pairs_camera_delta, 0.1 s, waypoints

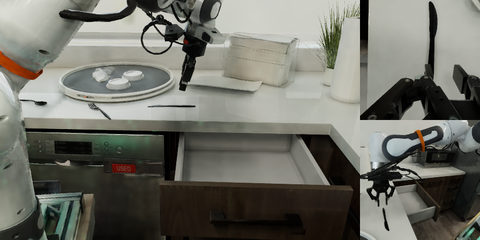R 9 -116 1137, -27 86 43, 1 -44 90, 32. Camera 667, 0 -91 -40

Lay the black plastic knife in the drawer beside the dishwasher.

position x=+9 y=+14 z=+1 rotation rx=-2.4 ry=+1.0 rz=+0.0 grip=+1
